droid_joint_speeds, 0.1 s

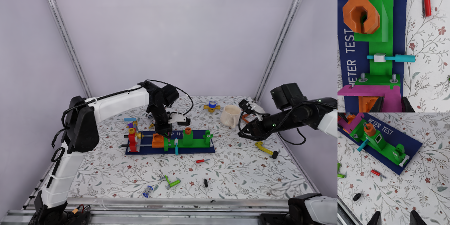R joints 14 64 57 -51 -24 -16, 251 -265 205, 39 50 -77, 64 -75 -17, 33. L joints -46 131 122 -70 10 40, 317 23 120, 2 -26 -97, -100 -4 -1, 20. Camera -173 6 660, 77 2 -64, 1 -100 -2

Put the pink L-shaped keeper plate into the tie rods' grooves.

[-0.02, -0.11, -0.08, 0.03, 0.06, -0.09, 0.64, 0.00, 0.00, -0.01, 0.00, 0.00, 0.00, 1.00]
